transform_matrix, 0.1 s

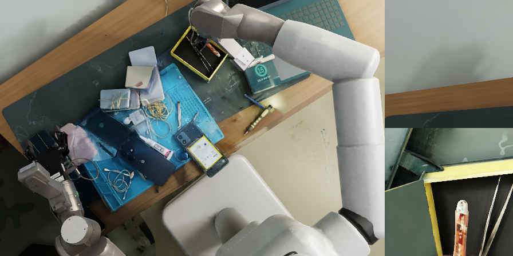R 553 -280 64, 11 -6 -99, -14 99 -7, 12. L 573 226 198, 95 -17 -28, -18 -98 1, 70. Camera 288 -21 1093, 8 -7 -99, -62 -79 0
right matrix: -0.985 -0.138 0.107 0.553 -0.145 0.988 -0.056 -0.280 -0.098 -0.071 -0.993 0.064; gripper: 0.012
left matrix: 0.274 -0.177 0.945 0.573 -0.042 -0.984 -0.172 0.226 0.961 0.007 -0.278 0.198; gripper: 0.070

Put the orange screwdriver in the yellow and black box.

right matrix: -0.985 -0.138 0.106 0.552 -0.144 0.988 -0.056 -0.279 -0.097 -0.071 -0.993 0.037; gripper: 0.008
